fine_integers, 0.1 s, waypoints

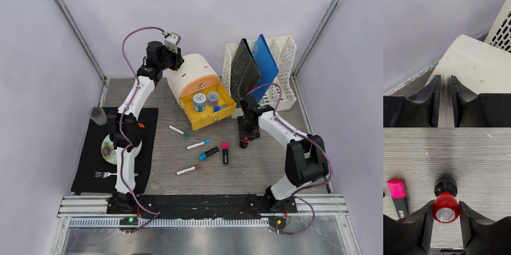R 290 -219 70, 26 1 -97, 4 -100 0, 35. L 614 81 268, 79 -55 -26, -57 -82 0, 15. Camera -160 8 963, 50 3 -87, 0 -100 -3
28951,-21855,7018,-31075,-554,-4067,3535,61400,8137,26790,21334,-6636,16396,1457

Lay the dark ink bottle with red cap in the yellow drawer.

28706,-19682,14857,-29159,-2629,-4541,0,61379,8152,26791,21346,-6631,16382,1407
